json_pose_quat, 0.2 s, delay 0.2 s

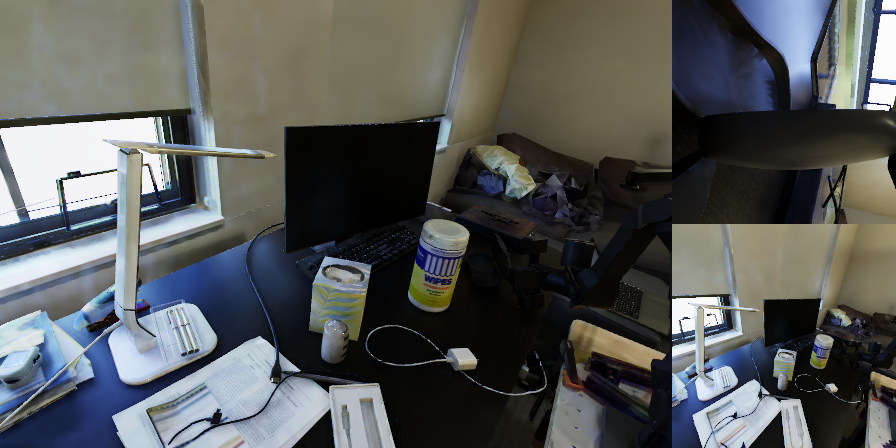R 303 -388 77, 77 -55 -33, 28 -18 94, 73. Camera 242 549 558, 51 -73 -45, -79 -61 8
{"arm": {"position": [0.303, -0.388, 0.077], "rotation": [0.517, 0.722, 0.378, 0.261], "gripper": 0.073}}

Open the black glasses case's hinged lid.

{"arm": {"rotation": [0.519, 0.721, 0.378, 0.261], "gripper": 0.071}}
